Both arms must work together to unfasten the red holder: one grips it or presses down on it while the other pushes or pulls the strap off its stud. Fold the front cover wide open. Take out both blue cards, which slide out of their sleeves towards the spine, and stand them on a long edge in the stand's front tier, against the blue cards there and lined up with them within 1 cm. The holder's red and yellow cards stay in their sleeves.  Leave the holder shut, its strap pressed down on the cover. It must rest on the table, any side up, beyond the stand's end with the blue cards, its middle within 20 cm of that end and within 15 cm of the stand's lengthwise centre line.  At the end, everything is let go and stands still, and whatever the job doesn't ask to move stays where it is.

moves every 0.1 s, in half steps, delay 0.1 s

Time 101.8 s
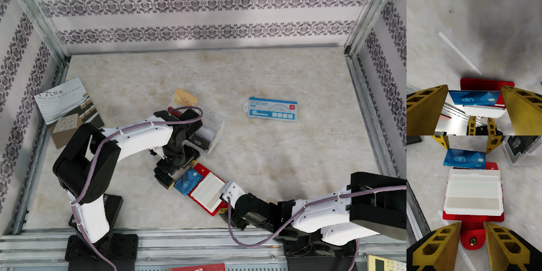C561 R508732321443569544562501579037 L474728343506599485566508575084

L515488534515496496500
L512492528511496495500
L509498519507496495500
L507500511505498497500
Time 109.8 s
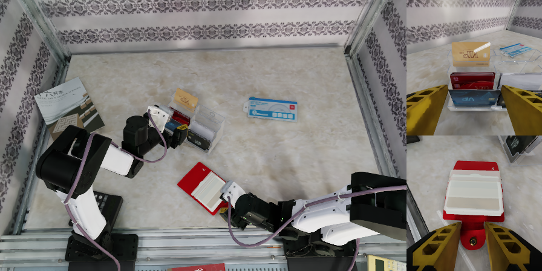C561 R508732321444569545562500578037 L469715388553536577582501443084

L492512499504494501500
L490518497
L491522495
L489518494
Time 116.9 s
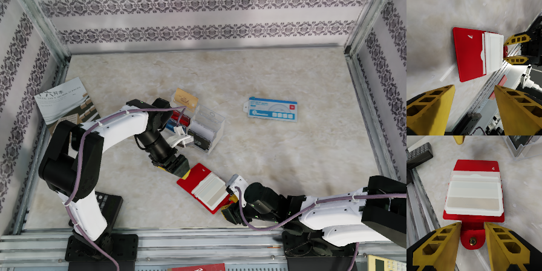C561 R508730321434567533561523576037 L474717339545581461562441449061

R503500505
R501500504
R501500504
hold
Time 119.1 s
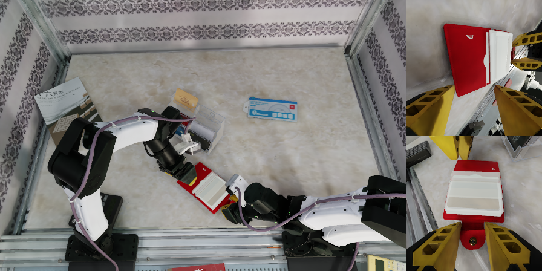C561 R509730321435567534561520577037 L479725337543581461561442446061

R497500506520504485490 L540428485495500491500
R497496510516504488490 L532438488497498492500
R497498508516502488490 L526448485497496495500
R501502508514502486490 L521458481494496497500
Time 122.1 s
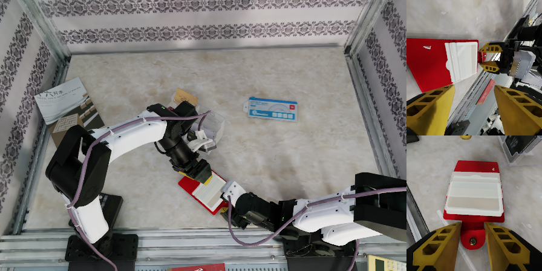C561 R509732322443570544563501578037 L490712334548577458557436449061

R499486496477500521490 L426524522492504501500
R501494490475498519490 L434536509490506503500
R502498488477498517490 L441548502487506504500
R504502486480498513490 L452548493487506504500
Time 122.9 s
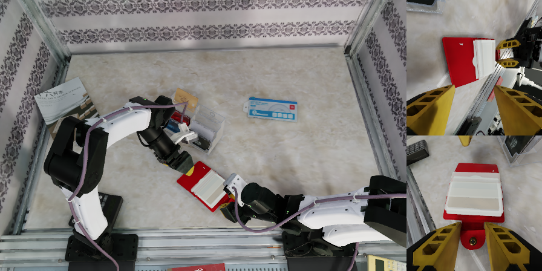C561 R508729322437568537562515577037 L479716341551576459555435448061

R501496496493502507490 L478548487489500505500
R498494500495500505490 L478542485489500505500
L480540485489500505500
L482542483489500505500
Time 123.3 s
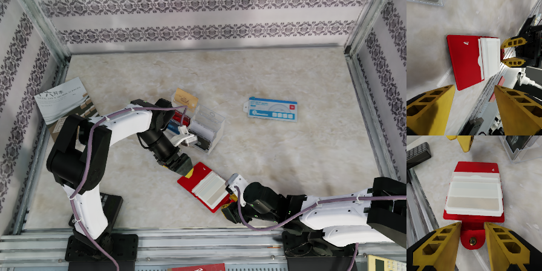C561 R509729321435568535562520576037 L478720341551575458555434448061

L482542483489500505500
L482538483489500505500
L482532483489500505500
L480528481489500505500
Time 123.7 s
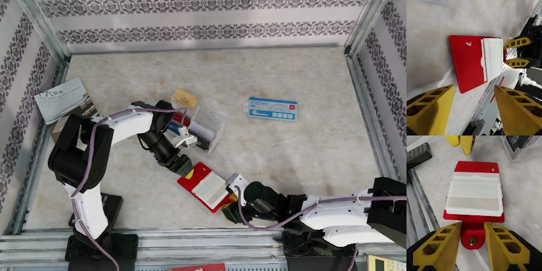C561 R509729321435568534561521576037 L478722341551575458554434448061

L480528481487500504500
L480528481487500504500
L480526481487500504500
L484522484489500505500
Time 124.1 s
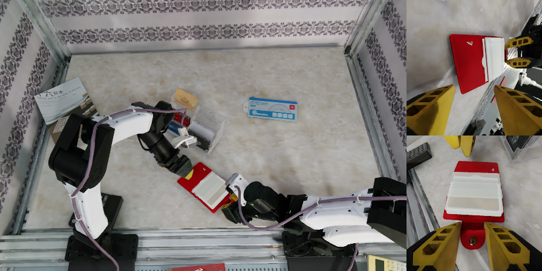C561 R509729321435568534561521576037 L477723341551575457555434449061

L489512488494500503500
L495502493
L497500495
hold
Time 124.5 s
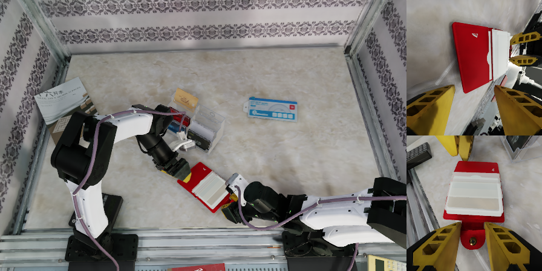C561 R509729321435568534561521576037 L476725339550574455555433450061

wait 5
L499502496
L497506494
L497508492498502502500
L499510494
L503508494
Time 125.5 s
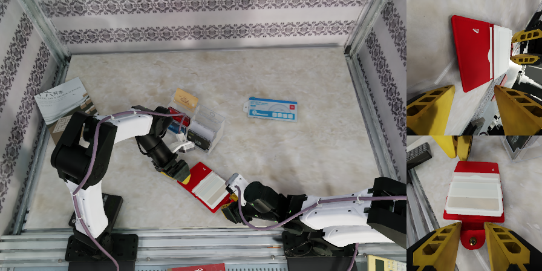C561 R509729321435568534561521576037 L475726338549574454556433451061

L505508493
L513506492
L521504491
L528502490
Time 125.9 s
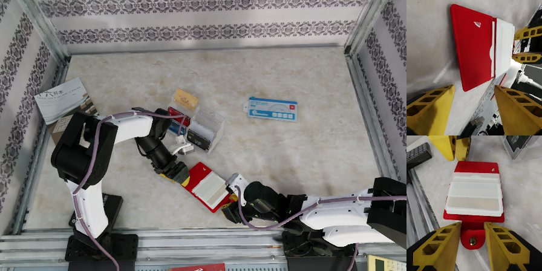C561 R509729321435568534561521576037 L474727336548574453557432453061

L532500488506502497500
L531484496509500495500
L527468506509498495500
L525454512511498493500
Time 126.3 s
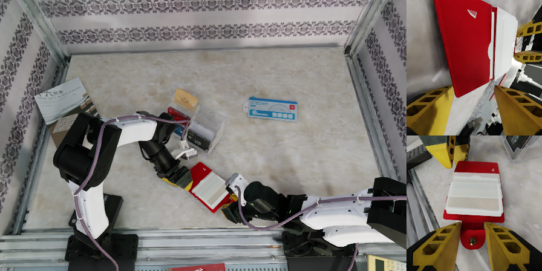C561 R509729321435568534561521576037 L476728333547573451557432453061

L524442513511500493500
R498502500507500495490 L530438514509500493500
R500506500514500490490 L534440515509500493500
R500508502518502486490 L543442510509500493500
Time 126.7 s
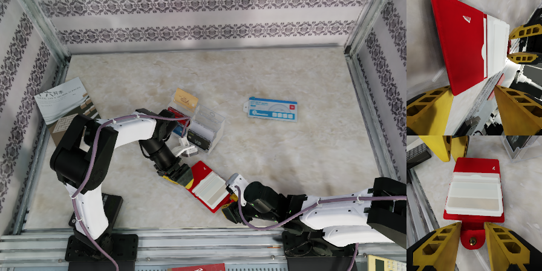C561 R509729321435568534561521576037 L477725334547574452558433453061

R498510502523500483490 L548442507507502493500
R499510506523502483490 L554440503507500493500
R497506510524504485490 L554442503507500493500
R494500513522504489490 L548448501507498493500
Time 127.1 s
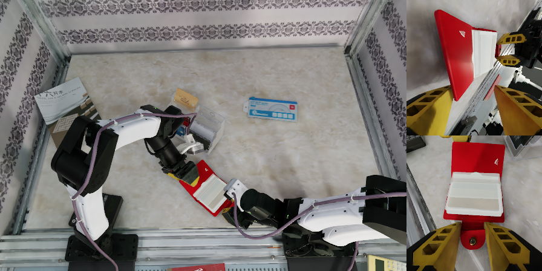C561 R510732320440570538561509578037 L482720334547574452557433453061

R492498513517504492490 L542452500507498493500
R494496513511504495490 L538456501509498493500
R494496511508504497490 L538458503509498493500
R495498509508504497490 L540460504511498491500
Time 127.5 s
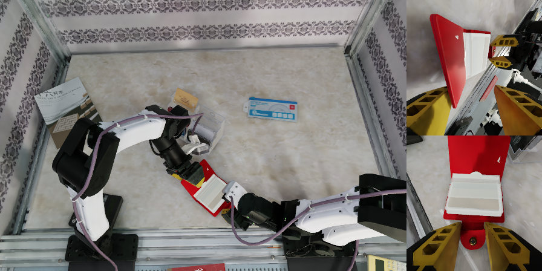C561 R510732320442570542561503579037 L485718332546574451558433454061

R493498509506504497490 L540460506511498491500
R495498507506504499490 L539462508512500489500
R495498505 L537464511514500488500
R497498504 L534464515514500488500
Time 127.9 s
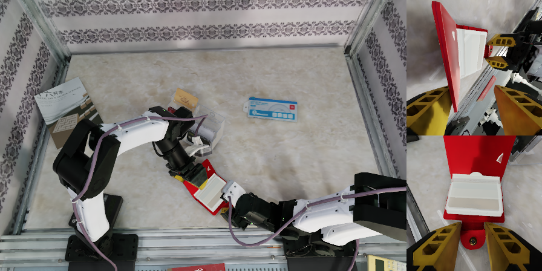C561 R509732321444570545562500578037 L487718330545574450559434455061

R498498502 L532466517514500488500
L530466518514500488500
R496498499 L530466518514500488500
R496498499 L530466518514500488500
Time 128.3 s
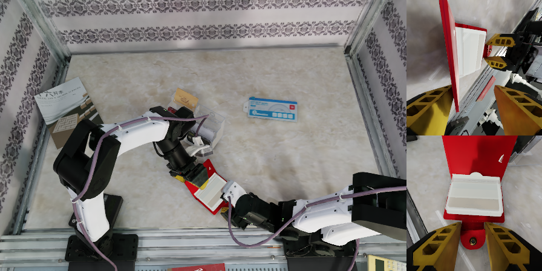C561 R509732322445569546563499578037 L488717330545574450560434455061

R496498497 L526470516514500488500
R496498497 L517480510509500491500
L509492507505500495500
L503500505
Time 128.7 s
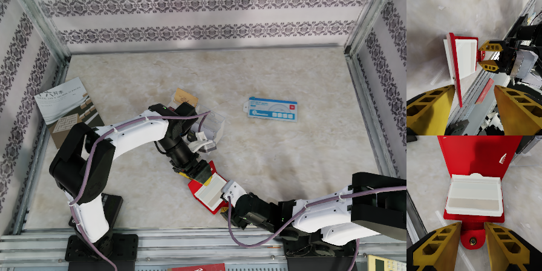C561 R509732322445569546563499578037 L491713332549574454556433451061

hold
hold
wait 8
L505508495500500500495
L510510489500500500495
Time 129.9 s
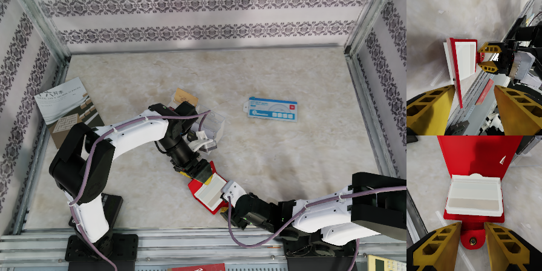C561 R509732322444569546563499578037 L491713333549574455556433451060

L510514485500500502494
L509516479498500502494
L503518478495498503494
L499522476495498503494
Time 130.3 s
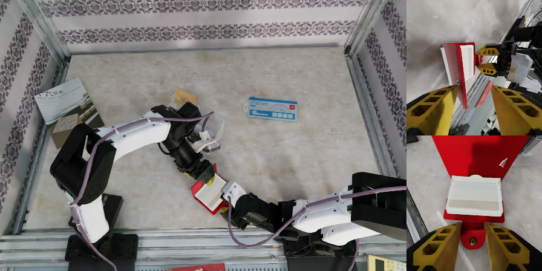C561 R509732322444569546563499578037 L494713332550574456554433449052

L498520473495498505494
L497516475495498503494
L497512481495498503494
L492510485495498503494
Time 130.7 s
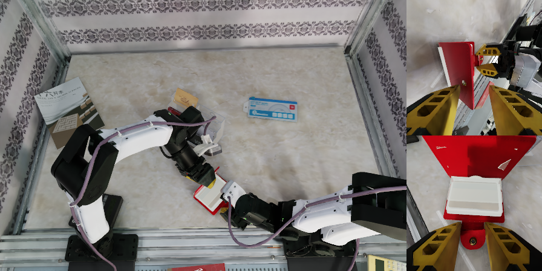C561 R509732321444569546563500578037 L495715330550574455554433449043

L492508487497498504494
L492508487497498504494
L492508487497498504494
L491504489497498504495
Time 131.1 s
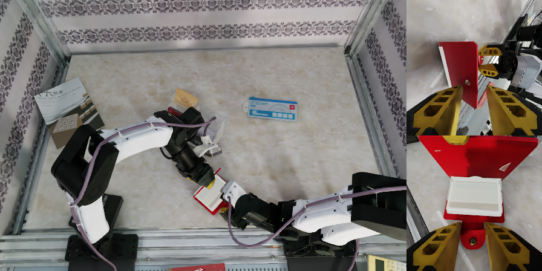C561 R509732321444569545563500578037 L495716330549574455555433450035

L495498493
L498496498
hold
hold
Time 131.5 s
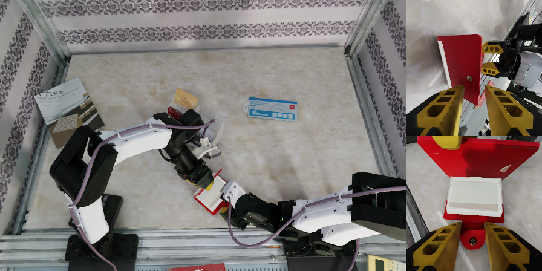C561 R509732321444569545563500578037 L494716328549574455556433451031

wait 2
L510512485
L520522471
L519534468500500500495
L513542478500500500495
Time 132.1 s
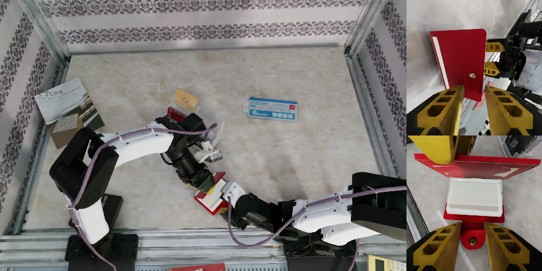C561 R509732321444569545563500578037 L495718325548574454556433451030

L502544502503480496494
L492546513503468496494
L494534515503468496494
L500520526505462495494
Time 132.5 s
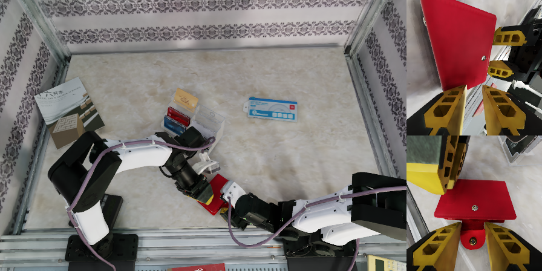C561 R509732321444569545563500578037 L494724320550574455558433455023

L504516533507454493494
L500514530505462495494
L500514530505456497494
L500514530502450498495
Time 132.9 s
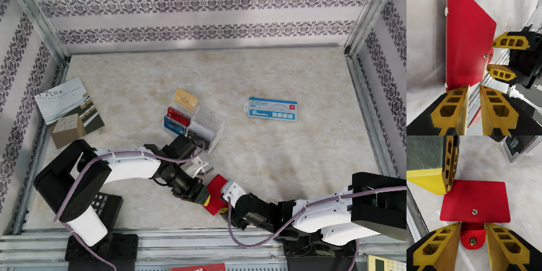C561 R509732321444569545562499578037 L493726320560572465563430466013

R500498502500500500518 L500514528504442499495
R500498502500500500518 L500514528502438500495
R502500500498500500513 L508510531504436501495
R504504499 L517498537507436495500
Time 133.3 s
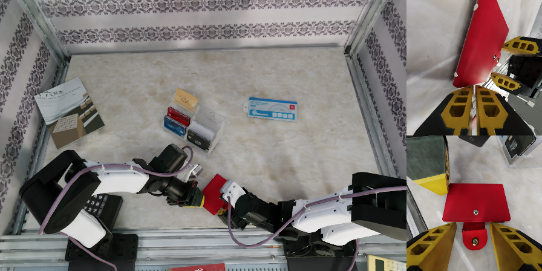C561 R508732322443569546563500578053 L491729319567571479570430484000

R506504497 L517496539509434495500
R509506491498502498500 L513496540507434495500
R512508489 L511498540507432495507
R516510488498504498500 L507500539507430495500
